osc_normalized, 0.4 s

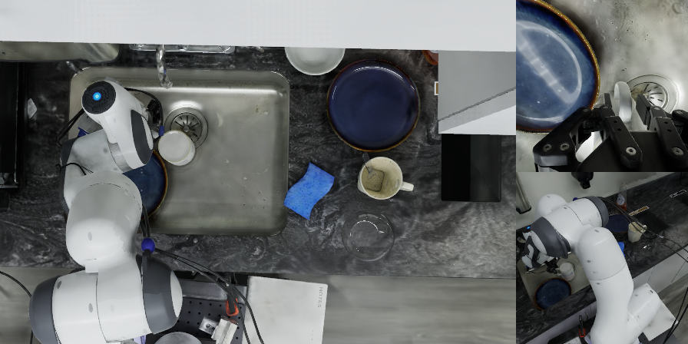R 544 131 77, -8 -13 -99, 90 -44 -2, 37. Camera 415 -148 1509, 4 0 -100, 11 -99 0

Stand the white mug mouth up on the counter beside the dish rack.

[-0.002, -0.001, -0.004, 0.000, 0.000, 0.000, 0.22]
